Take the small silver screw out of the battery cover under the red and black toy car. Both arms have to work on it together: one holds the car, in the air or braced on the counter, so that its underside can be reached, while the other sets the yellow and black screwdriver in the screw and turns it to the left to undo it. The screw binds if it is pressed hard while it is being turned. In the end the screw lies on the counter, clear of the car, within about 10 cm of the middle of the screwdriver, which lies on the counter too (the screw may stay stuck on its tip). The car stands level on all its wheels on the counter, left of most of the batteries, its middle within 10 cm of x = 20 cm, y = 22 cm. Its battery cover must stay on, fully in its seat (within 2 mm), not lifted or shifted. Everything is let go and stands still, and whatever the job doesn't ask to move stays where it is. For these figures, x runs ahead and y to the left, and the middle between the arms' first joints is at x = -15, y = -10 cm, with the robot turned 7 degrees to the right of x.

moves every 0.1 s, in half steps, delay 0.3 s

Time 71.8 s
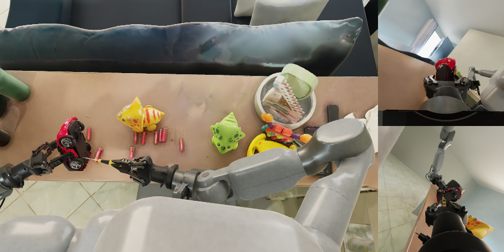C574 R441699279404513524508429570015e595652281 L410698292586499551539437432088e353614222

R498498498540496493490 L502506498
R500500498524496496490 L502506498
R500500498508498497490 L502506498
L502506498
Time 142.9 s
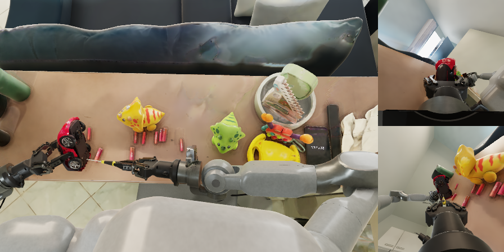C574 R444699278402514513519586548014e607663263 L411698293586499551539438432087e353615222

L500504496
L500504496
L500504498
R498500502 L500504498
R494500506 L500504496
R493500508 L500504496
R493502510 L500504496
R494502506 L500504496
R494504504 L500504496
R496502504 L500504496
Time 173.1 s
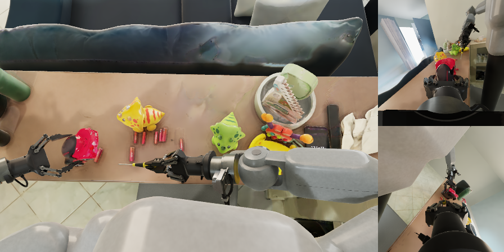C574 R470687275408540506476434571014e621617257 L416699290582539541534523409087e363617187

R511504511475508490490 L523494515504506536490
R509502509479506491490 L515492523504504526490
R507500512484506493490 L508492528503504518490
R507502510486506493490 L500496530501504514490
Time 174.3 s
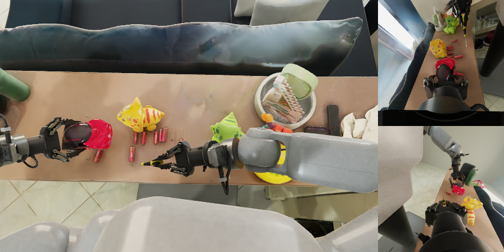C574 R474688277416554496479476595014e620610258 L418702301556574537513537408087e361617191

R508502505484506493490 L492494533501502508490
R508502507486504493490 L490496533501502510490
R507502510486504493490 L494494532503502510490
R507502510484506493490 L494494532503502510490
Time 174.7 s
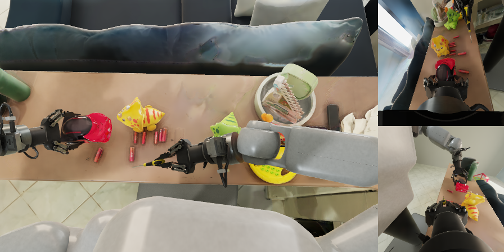C574 R476689277419558491483491598014e619608260 L416702307551578536509537407087e358617198

R504500506490504495490 L494494530501502510490
R502500506 L494494532501502508490
L494494532503502508490
L494496532503502508490e492496535
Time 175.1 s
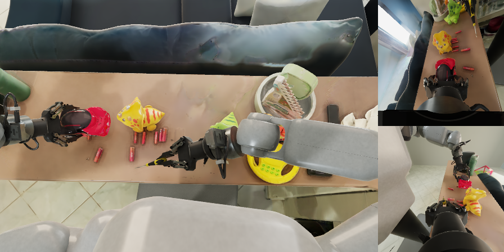C574 R477690278421559487485501599014e618607261 L414702312546582536505538407087e356618204

L496496528501502508490e494496534
L496498526500502506490
L497498522500500506490
L497500520
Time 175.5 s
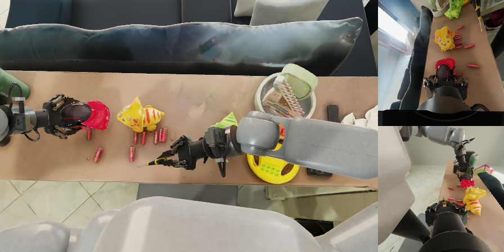C574 R477690278421560487485502599014e618607261 L413702318541584535502538408087e354619210

L501500518502502504490
L497500518
L501498516500502502490
L499498516500500504490
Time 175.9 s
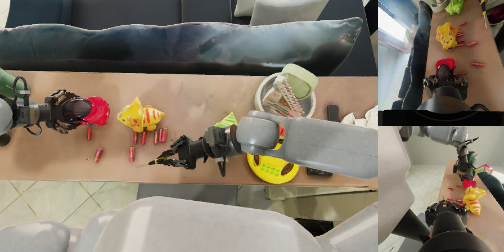C574 R477690278421560487485502599014e618607261 L412703322537586535499538408087e353620216

L499498514
L501498512
L501500510
L501504508500500502490
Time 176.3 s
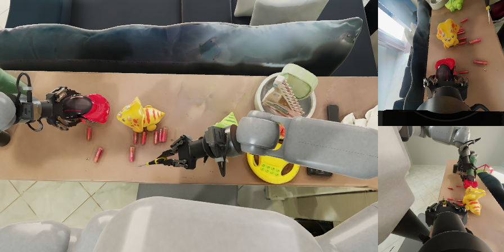C574 R477690278421560487485502599014e617607261 L412704324536587535498538408087e353621219

L500506506
L502506504
L500504504
L500504506
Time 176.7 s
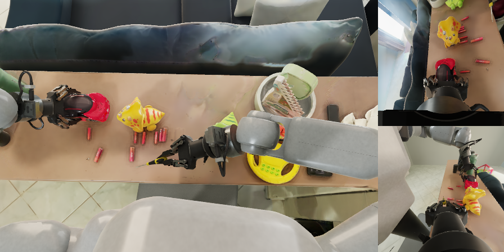C574 R477690278421560487485502599014e617607261 L412705326535587535497538407087e353621220

L500504506502502500490
L502506506
L502506504
L502502504
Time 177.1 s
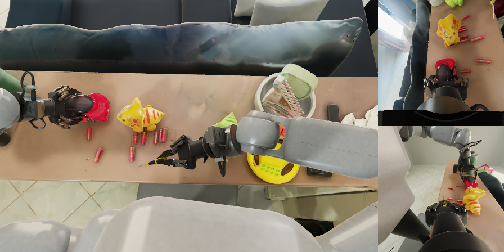C574 R477690278421560487485502599014e617607261 L412707326534587535497538408087e353621221

L502498504
L502496504
L502494502
L502494502
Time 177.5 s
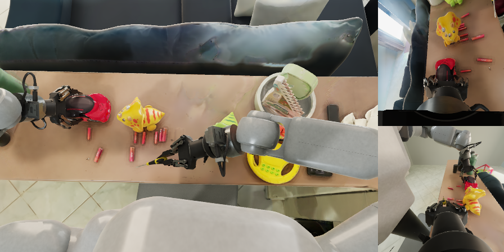C574 R477690278421560487485502599014e617607261 L412708327534587535497538408087e353621222

L502496502
L502496502
L500496502
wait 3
L500502500
L500504500
L500506500
L500508498
L500510498
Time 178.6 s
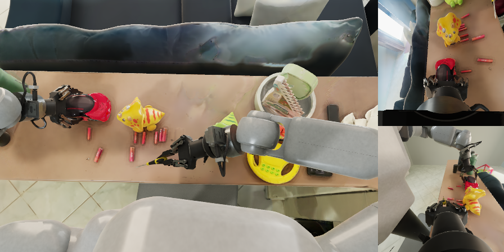C574 R477690278421560487485502599014e617607261 L412708327535587535497539408087e353621222

L500510498
L500508500
L500508500
L500510498
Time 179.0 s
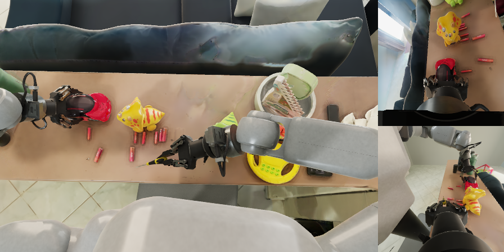C574 R477690278421560487485502599014e617607261 L412709327535587535497539408087e353621222

L500500500
hold
hold
hold
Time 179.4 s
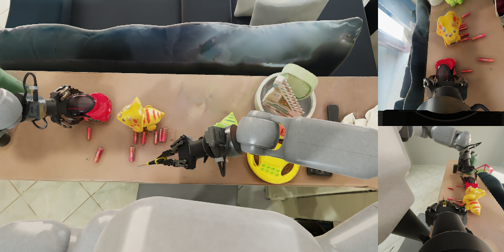C574 R477690278421560487485502599014e617607261 L412709327535587536497539408087e353621222

hold
R492504503e493500510
R473512512502498498490e472498538
R443522520e445500574
R413530520502496496490e416506600
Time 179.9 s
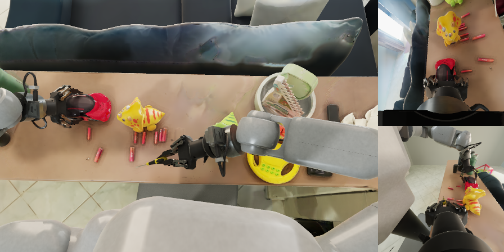C574 R477690279421560487485502599014e616607262 L412709327535587535497539408087e353621222

R384534509500494496490e391516613
R363530495500492500490e373526614
R354526477498490502490e366534601
R361520465498490502490e373538582
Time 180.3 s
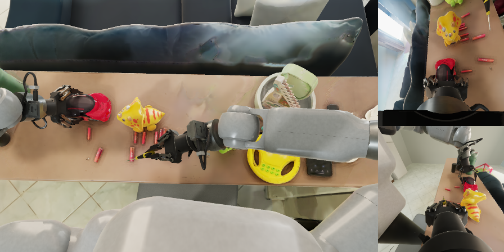C574 R465694284422562488486501599014e605607275 L412709327535587535497539408087e353622223

R383512461498492504490e394534559
R424506467498494504490e430524535
R465502482e469512514
R488500495
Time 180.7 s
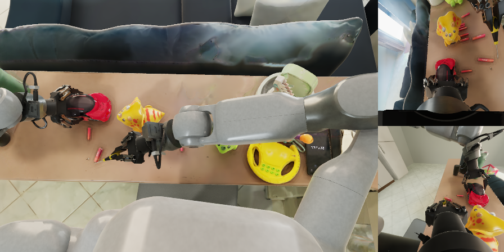C574 R439698282422561485482501598014e583612292 L412709327535587535497539408087e353622223

hold
hold
hold
R498510498 L500500500502500500514
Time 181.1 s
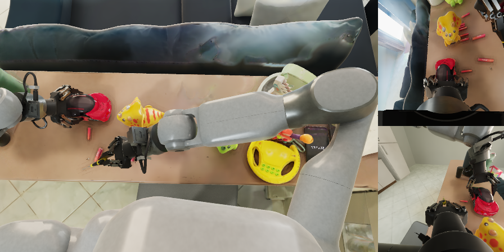C574 R432699279422560483479501598014e576615296 L412709327535587535497539408087e353622223

R498522498498502500490
R500522498
R506524500e508530499
R510526501e514532497
R512530501
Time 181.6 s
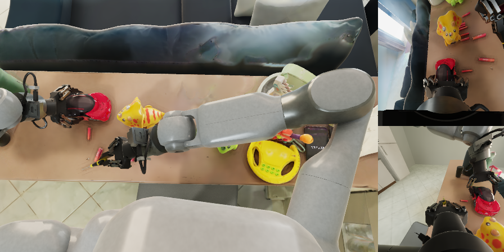C574 R432701279422560483480502598014e575617296 L412709328535587536497539408089e353621222

R510524501 L498490496
R512522499 L492480493
R512518499 L489472491
R512518499e512520495 L489472491
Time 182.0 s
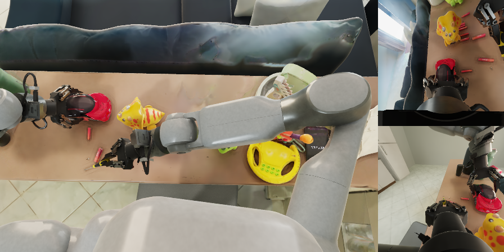C574 R433705279421560483480501598015e577621296 L412709327535587536497539408089e353621222

R512520499e514524495 L491472491
R510516499 L492474493
R508514499 L490474495
R508516499 L488474493
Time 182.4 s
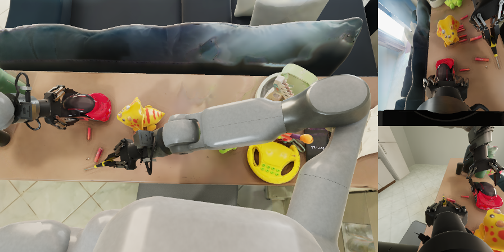C574 R434707279422560484480501598015e578623296 L410704325535587536497539408089e353620218

R508518499 L488474493
R508518499 L488472493
R508518499 L488472493
R508516499e510520495 L488476495
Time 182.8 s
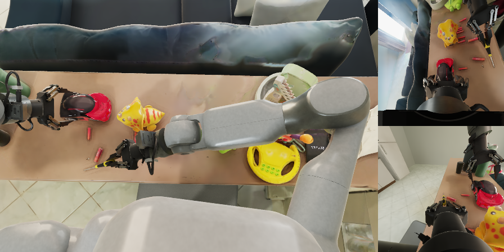C574 R435709279422560484480501598015e579625295 L407699323535587536497539408089e353620214

R508516499e510520495 L488476495
R506514500 L488474495e503488488
R506512500 L484472495e503486488
R506512500 L484478493
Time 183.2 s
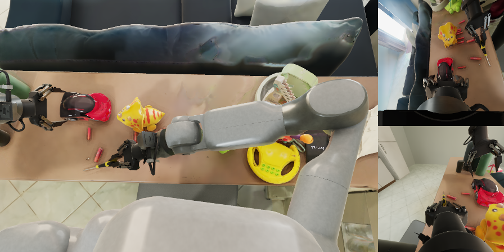C574 R436711279422560483480501598015e579627295 L405695322535587536497539408089e354619211

R506514500 L484480495
R506514500 L488482495
R506512500 L488482497
R506510500 L490484497
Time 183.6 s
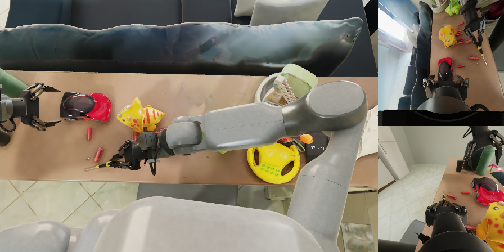C574 R436713279422560483480501598014e580629295 L402690320535587536497539408089e355618208

R506510500e508514495 L490484499
R506510500e508516495 L490486499
R504508500 L492486499
R504506500 L492488499
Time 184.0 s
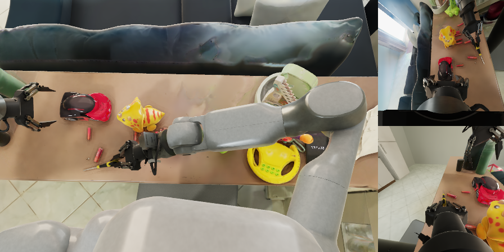C574 R436714279422560483480501598014e580630295 L400687319535587536497539408089e355617206

R504506500 L492488499
R504506500 L492490499
R504506500 L494490500
R504506500 L494490500
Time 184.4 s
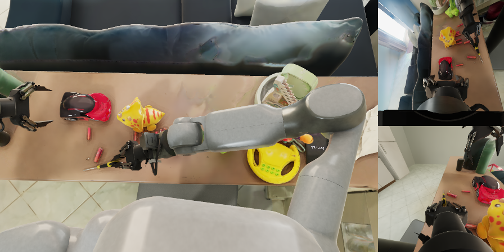C574 R436714279422560483480502598014e580631294 L399685318535587536497539408089e355617205

R502506500 L494490498
R502506500 L494490498
R502506500 L494490498
R502504500e506512496 L494490498
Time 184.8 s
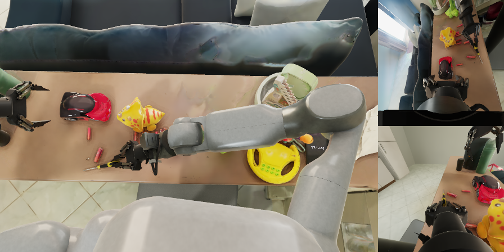C574 R437715279422560483480502598014e581632294 L398683318535587536497539408089e356617204

Re506514496 L492490499
R498500500 L494490498
L494492500
L496494500e500490500
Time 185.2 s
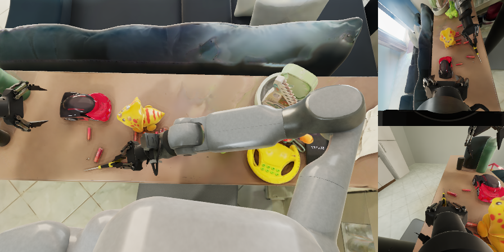C574 R437716279422560483480502598014e581633294 L397681317535587536497539408089e356617203

Le500490500
hold
hold
hold
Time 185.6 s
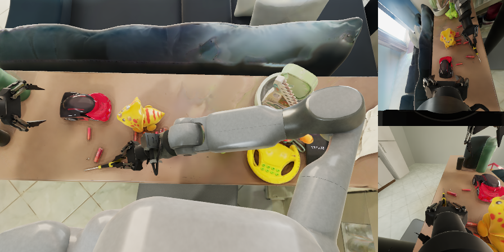C574 R437716279422560483481502598014e581633294 L396680317535587536497539408089e356617203

hold
R500500500500500500523
R500500502500500500523
R500500502500500500519
R500500500500500500506
R520474503
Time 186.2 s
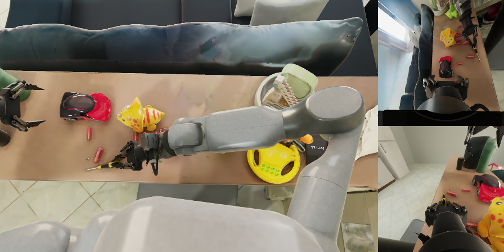C574 R437716279422560483480502598031e581633294 L396680317535587536497539408089e356616203

R539450508
R547432517
R547430519
R545430517
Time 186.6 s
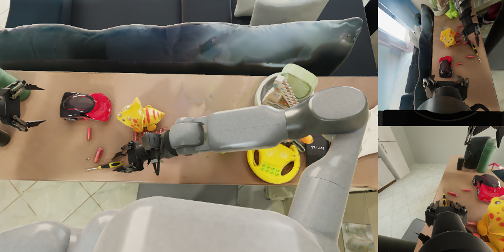C574 R439713279422560482480503598036e584632293 L396680317535587536497539408089e356616203

R545428515
R543428515
R543428515
R527456512
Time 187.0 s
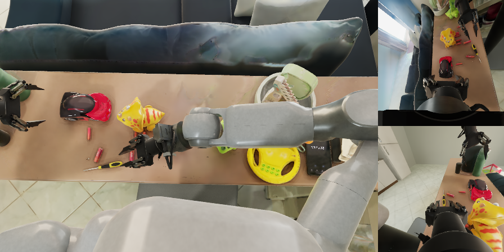C574 R448701281422560482480503598036e593623287 L396680317535587536497539408089e356616203

R511482509
hold
hold
hold
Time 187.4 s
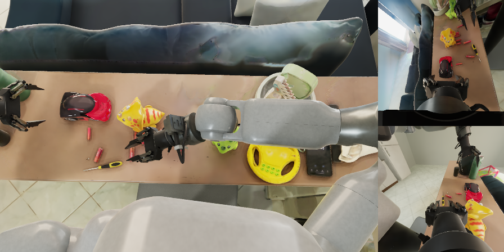C574 R455690283422560483480502598036e601616282 L396680317535587536497539408089e356616203

hold
hold
hold
hold
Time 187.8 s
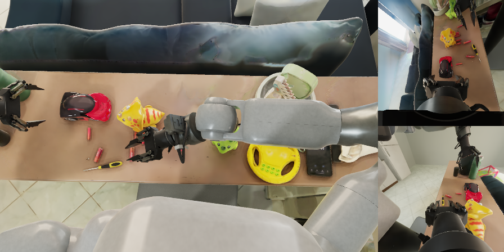C574 R455690284422560483480502598036e601616282 L396680317535587536497539408089e356616203

hold
hold
hold
hold
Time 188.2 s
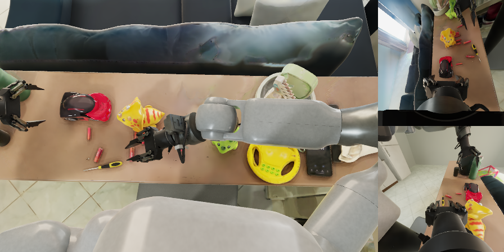C574 R455690283422560483480502598036e601616282 L396680317535587536497539408089e356616203

hold
hold
hold
hold
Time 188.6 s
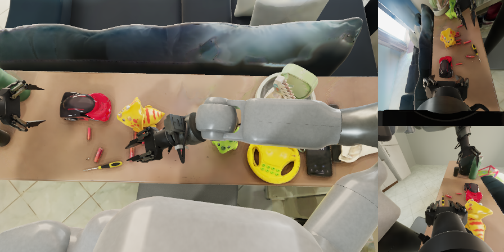C574 R455690283422560483480502598036e601616282 L396680317535587536497539408089e356616203

done
